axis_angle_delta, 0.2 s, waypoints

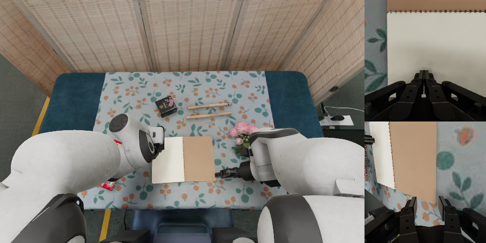R 307 -188 42, -1 70 -71, 2 -71 -71, 34. L 434 87 30, 0 -26 -97, -100 -1 0, 1. Camera 194 -26 878, 41 0 -91, -3 -100 -1

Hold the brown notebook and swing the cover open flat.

right position: 1.0 -0.4 3.8; rotation: -0.35 0.36 -0.87 2.6; gripper: 0.0
left position: 0.7 0.2 4.1; rotation: -0.01 -0.44 0.90 0.9; gripper: 0.0
